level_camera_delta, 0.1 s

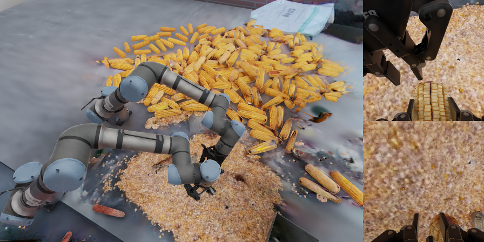R 95 1011 511, -3 96 29, -67 -24 71, 33. L 111 1019 567, -46 82 -34, -61 -1 79, 50. Camera 1114, 0 73 68, 100 0 0

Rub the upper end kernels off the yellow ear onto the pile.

R498498500506499505499 L500500500500500500460
